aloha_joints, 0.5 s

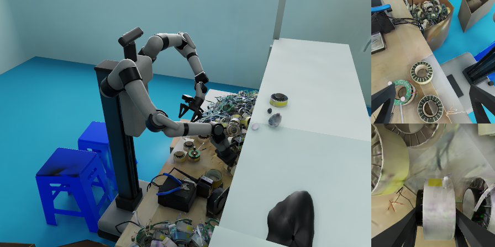R joints -43 17 -55 -72 26 54 -23, 524 -37 50, 19 28 -94, 81 -58 -1, 38. L joints -53 71 -75 -125 21 -5 -56, 257 42 209, -32 -69 -65, -90 43 -1, 84. Camera 726 -1209 1097, -29 77 -57, 94 35 0
[-0.920, 1.239, -1.306, -2.187, 0.371, -0.093, -0.980, 0.93, -0.756, 0.297, -0.951, -1.250, 0.457, 0.938, -0.408, 0.42]

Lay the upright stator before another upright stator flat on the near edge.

[-0.920, 1.239, -1.306, -2.187, 0.371, -0.093, -0.980, 0.94, -0.725, 0.596, -0.985, -1.705, 0.656, 0.960, -0.239, 0.28]
